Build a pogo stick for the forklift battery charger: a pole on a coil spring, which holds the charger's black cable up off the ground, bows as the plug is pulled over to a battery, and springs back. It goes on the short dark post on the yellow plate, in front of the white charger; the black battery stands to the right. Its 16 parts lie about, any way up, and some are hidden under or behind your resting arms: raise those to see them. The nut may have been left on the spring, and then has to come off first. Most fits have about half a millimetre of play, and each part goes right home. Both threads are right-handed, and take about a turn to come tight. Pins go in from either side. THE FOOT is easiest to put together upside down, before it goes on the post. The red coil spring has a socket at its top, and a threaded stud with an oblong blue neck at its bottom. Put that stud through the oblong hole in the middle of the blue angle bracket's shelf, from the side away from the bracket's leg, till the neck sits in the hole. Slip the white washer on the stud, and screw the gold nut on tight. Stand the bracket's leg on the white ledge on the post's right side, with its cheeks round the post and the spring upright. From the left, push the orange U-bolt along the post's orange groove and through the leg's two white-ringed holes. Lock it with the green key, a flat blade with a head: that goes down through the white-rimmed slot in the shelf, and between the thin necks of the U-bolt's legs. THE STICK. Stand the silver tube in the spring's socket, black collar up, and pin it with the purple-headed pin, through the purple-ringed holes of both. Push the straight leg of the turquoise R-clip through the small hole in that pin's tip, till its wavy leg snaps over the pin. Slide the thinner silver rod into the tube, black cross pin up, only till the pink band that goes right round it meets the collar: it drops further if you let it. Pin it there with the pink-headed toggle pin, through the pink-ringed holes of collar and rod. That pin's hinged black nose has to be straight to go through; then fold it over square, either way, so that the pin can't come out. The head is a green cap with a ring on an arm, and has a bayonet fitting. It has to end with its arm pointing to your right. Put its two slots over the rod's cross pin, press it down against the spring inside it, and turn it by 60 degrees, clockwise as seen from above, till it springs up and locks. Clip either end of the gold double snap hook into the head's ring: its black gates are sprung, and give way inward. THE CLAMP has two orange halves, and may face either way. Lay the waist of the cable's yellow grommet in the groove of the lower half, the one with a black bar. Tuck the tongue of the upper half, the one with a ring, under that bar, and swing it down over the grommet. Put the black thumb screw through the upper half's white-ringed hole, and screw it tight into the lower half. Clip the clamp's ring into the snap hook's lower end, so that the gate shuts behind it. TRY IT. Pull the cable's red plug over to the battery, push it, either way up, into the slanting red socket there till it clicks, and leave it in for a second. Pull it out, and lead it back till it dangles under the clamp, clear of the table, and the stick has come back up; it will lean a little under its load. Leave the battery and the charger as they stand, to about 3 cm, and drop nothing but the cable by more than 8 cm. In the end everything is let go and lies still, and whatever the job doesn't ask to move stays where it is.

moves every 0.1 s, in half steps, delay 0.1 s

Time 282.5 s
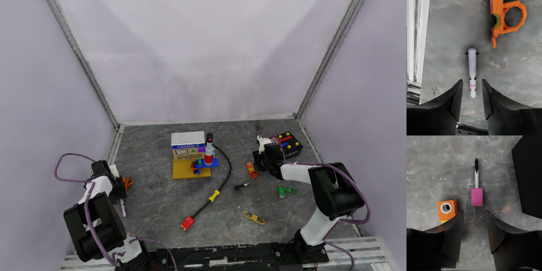C549 R572718388490568572599498516038 L401715339483595527590504543035

R502492506
R499494502
R498496499
hold
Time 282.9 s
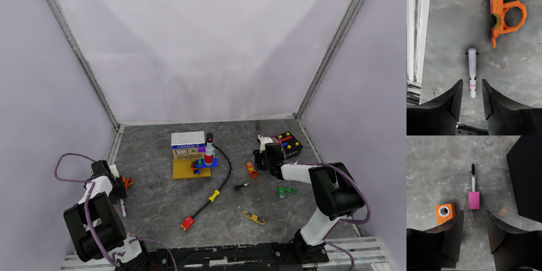C549 R573717389490567574599497515038 L401715339483595527590504543035

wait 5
R496504507498498499500 L499508504496500514500
R496512516495496497500 L498516507491500526500
R494512516 L498516507490498524500
R493514521 L491526496490494524500
R493520521 L485536485487490520500
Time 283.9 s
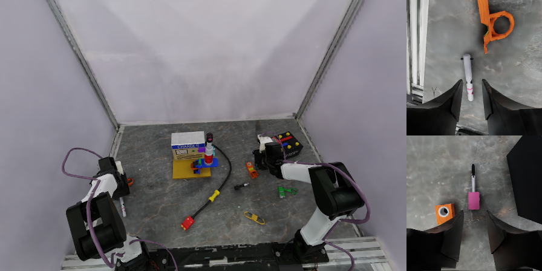C549 R573717390490567574599497516038 L402714344476593529591511540035

R493524521 L486544481485490519500
R493520521 L493542481485494515500
R492516523 L494542479486494510500
R493514525 L492540479489494505500
